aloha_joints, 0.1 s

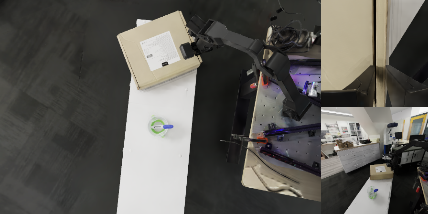R joints -28 135 93 -43 -11 30, 412 -187 101, 17 11 -98, -83 -52 -21, 8. Camera 508 179 1530, 1 -7 -100, -98 -17 0
[-0.496, 2.349, 1.629, -0.756, -0.184, 0.528, 0.09]

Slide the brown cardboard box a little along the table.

[-0.478, 2.324, 1.596, -0.735, -0.185, 0.589, 0.00]
